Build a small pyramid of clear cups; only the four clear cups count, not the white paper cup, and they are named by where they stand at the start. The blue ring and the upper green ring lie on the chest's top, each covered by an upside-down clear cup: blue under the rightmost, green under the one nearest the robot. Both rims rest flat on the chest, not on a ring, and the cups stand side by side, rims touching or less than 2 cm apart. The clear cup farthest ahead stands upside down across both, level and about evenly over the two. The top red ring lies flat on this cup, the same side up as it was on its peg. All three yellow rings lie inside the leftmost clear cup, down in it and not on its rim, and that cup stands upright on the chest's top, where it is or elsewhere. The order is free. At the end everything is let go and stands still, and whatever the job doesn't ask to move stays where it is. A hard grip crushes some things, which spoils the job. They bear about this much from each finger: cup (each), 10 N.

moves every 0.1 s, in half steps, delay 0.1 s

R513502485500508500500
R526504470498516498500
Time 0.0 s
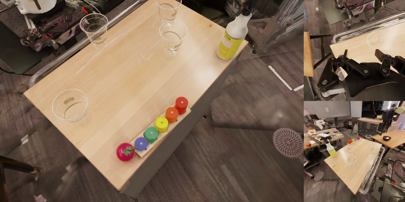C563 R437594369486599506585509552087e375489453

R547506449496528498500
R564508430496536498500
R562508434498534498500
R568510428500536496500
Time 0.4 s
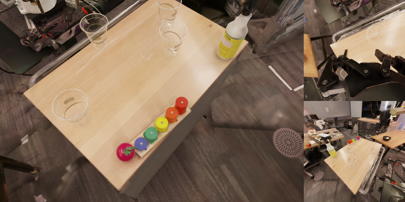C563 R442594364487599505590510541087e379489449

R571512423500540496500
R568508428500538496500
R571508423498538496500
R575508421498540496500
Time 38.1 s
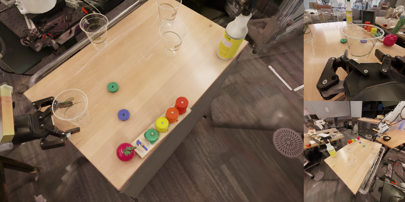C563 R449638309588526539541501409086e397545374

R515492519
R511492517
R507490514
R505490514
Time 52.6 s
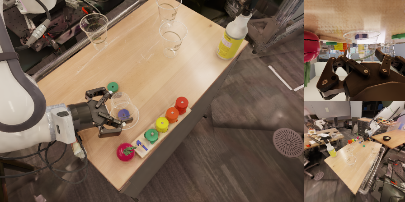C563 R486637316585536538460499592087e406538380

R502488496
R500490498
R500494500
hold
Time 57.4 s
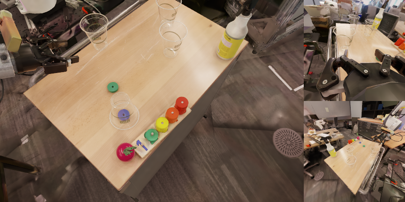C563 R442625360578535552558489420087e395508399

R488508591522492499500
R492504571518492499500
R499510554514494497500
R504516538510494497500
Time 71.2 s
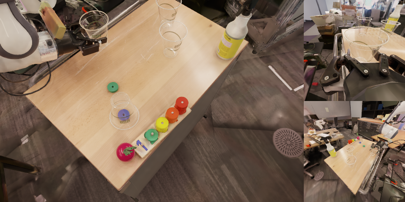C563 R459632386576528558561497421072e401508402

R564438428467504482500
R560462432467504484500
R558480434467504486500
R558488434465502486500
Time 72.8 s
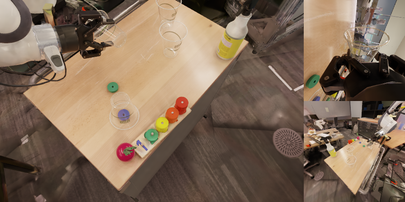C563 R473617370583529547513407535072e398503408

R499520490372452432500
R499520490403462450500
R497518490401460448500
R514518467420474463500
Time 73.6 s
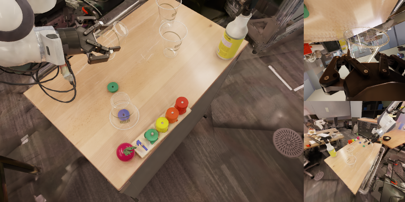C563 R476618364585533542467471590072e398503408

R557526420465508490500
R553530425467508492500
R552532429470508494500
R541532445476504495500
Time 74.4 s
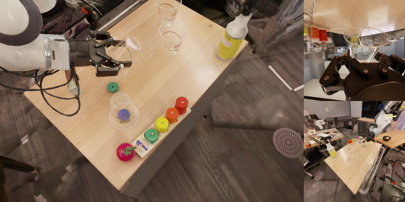C563 R486619350590535527473493596072e400505405

R526546472486500499500
R523544477488500499500
R521544479488500499500
R519546483490500499500
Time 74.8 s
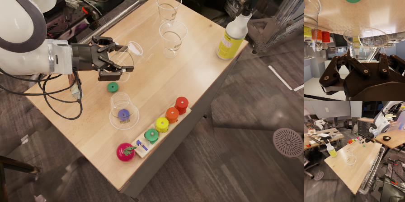C563 R487622348590535525474495597072e402507403

R517544483490500501500
R515540485492498500500
R515534485492498500500
R515528485490498501500
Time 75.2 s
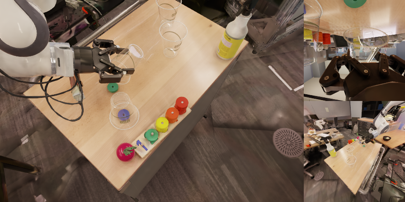C563 R488624347590535525475496597072e402508402

R515526487490498501500
R515526487490498501500
R513526487492498500500
R513524489494498498500
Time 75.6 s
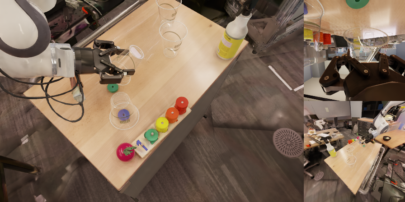C563 R488625347590536525474497597072e403509401

R509520491
R504512494
R500504496
R498496498
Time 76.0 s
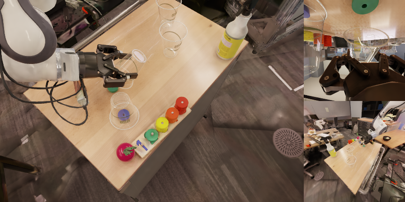C563 R490628346590536525474499596072e404511399

R498492500
R496492500
R496494502
R496494502
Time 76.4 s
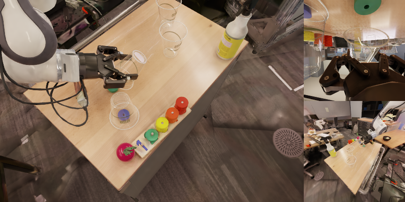C563 R490628345590536525474500596072e405512399

R496494504
R498494504
R498494504
R498494506
R498494506
R498494506
R498496506
R498496506
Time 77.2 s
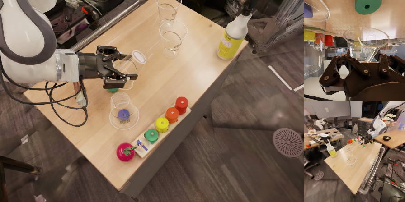C563 R490628345590536524474500597072e405511399

R498498506
R498498504
hold
hold
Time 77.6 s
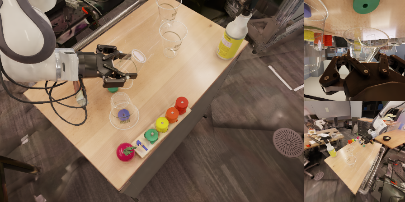C563 R489628346590536525474500596072e404511399

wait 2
R496510498
R492522496
R482526493
R475528491
R469528488
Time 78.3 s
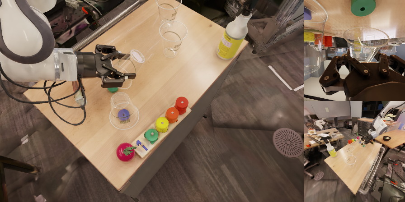C563 R488628346590536524474499597072e404511399

R465526488
R463526486
R461528488
R461530490496496500500
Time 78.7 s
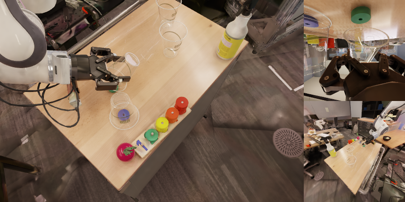C563 R484630344591536523476498597072e403511399

R461532492496494500500
R461534492496494500500
R464534494496492498500
R470536496496494500500
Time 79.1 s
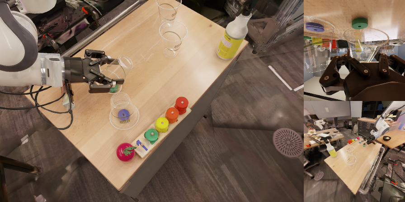C563 R479631342591536522477498597072e402512397

R475536489496494500500
R481534487496494502500
R483534485496492502500
R489532481496492502500
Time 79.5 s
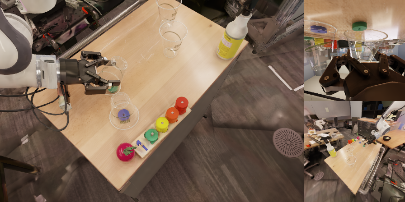C563 R477631341591535522477498597072e401512397

R495532476496492502500
R500530472496492500500
R501530476498492500500
R499530480498494502500
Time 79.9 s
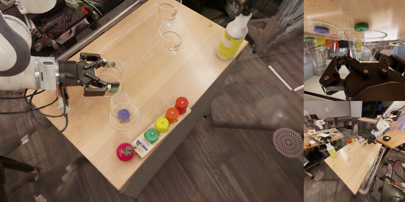C563 R477632340591535522477499597072e401513396

R497530486498494502500
R497530488498494502500
R497530488498494502500
R497530488498494502500
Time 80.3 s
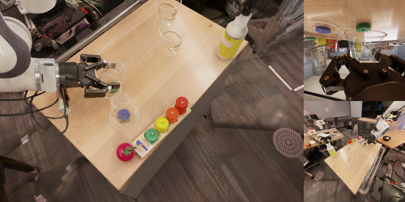C563 R477632339591535522477499597072e401514395

R497528490
R500526494
R502522500
R502516502
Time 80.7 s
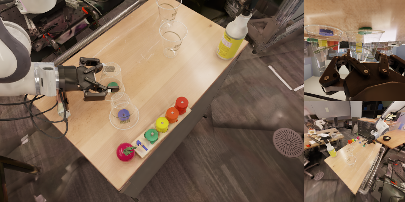C563 R476634337590536523475500597072e402515394

R502508502
hold
hold
hold
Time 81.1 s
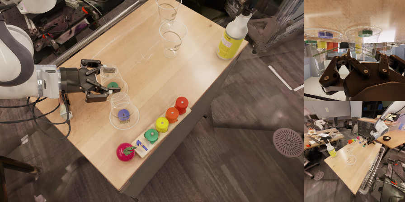C563 R477636338590536525474500597072e402517392

hold
R498500500500500500515
R498500500500500500515
R498498498500500500512
R500492496
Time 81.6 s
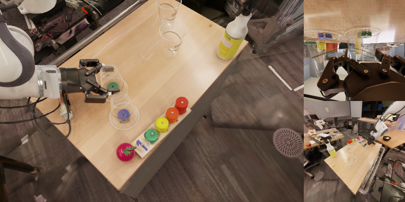C563 R476637338590536525474499596085e402517392

R502488494
R502488496
R502490498
R500492500
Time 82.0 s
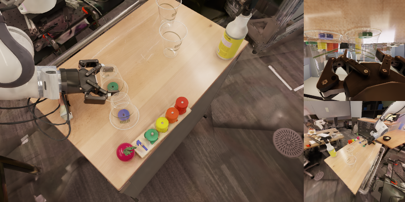C563 R476636337590536525474500596087e402517392

R500494502
R498494502
R498494502
R482484499
R466474494
R449462491
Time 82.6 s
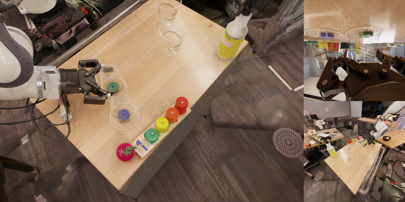C563 R476636337590536525473500596087e401517392

R439450492504502500500
R452420505510504503500
R471392516516506505500
R502370538523506509500
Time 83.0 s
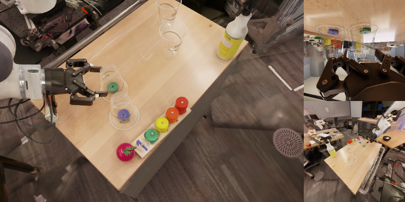C563 R469629333590537524475500597087e398513395

R525360555527508510500
R549374581529508512500
R568394600531510516500
R570428602529510516500
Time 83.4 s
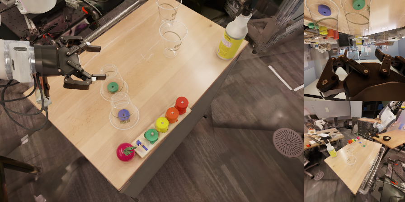C563 R473610338589538525478488597087e395503406

R568452598525510516500
R553470579521510513500
R548476569519512511500
R550478563521514509500
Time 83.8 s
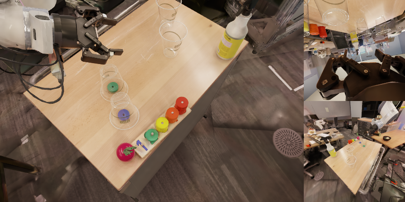C563 R483601351586542528480476595087e394497417

R537484544555532519500
R524488529592550528500
R509494513618564537500
R502498504631570540500
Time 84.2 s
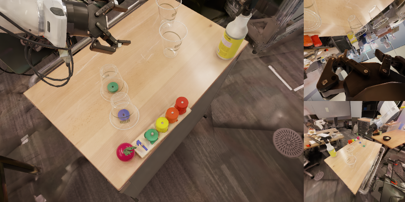C563 R488599357585543529496449586087e394495422

R502498502631572540500
R504498502600556530500
R504496502602556530500
R504496504612560533500
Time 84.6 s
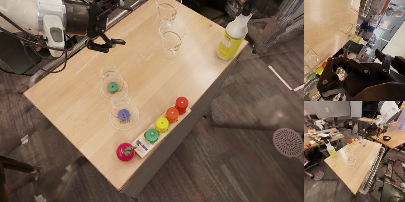C563 R488599357585543529530414540087e394495422

R504496504627568538500
R504496504631570538500
R504496504598554528500
R504498504602556530500
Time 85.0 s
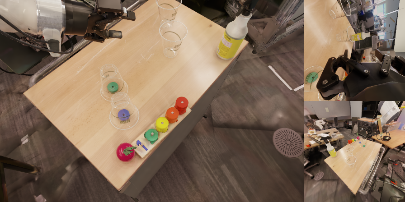C563 R488599357585543529550416477087e394495422

R504498504612562533500
R506498504625566538500
R506496506596554528500
R526510524571538516500
